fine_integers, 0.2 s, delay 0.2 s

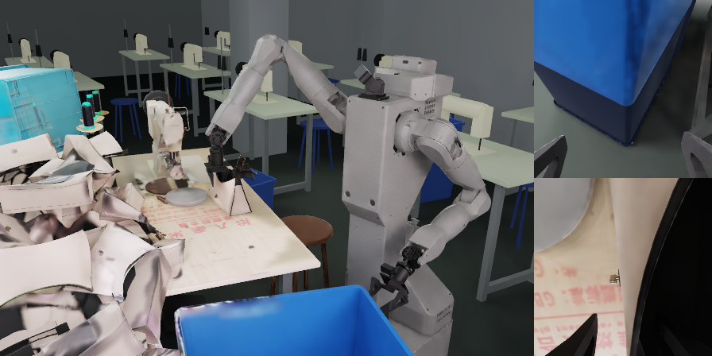R 402 -565 107, 0 0 -100, -91 42 0, 43. L 310 251 -133, 84 0 -54, 0 -100 0, 89. Base. Head -46 48. Camera 1608 1101 879, -63 -70 -34, -74 67 0
40176,-56541,10683,-16949,26422,23,4321,31002,25100,-13296,27586,-53,15025,8936,0,0,0,-7973,8291

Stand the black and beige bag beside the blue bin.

40163,-56460,10730,-16986,26392,75,0,31001,25102,-13287,27589,-63,15058,8936,0,0,-1,-7973,8295
